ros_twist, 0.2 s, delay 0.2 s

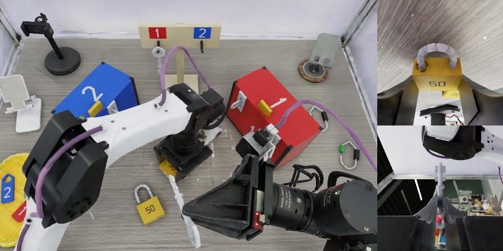R 85 -15 355, 23 96 15, -11 18 -98, 7. L 254 27 36, -6 5 -100, -74 -67 1, 54. Camera 5 0 720, 48 -2 -88, -1 -100 2

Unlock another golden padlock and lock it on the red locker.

right_twist: {linear: {x: 0.042, y: 0.029, z: -0.015}, angular: {x: 0.35, y: 0.15, z: 0.06}}
right_gripper: {position: 0.000}
left_twist: {linear: {x: -0.015, y: 0.013, z: 0.132}, angular: {x: -0.46, y: 0.06, z: 0.52}}
left_gripper: {position: 0.013}
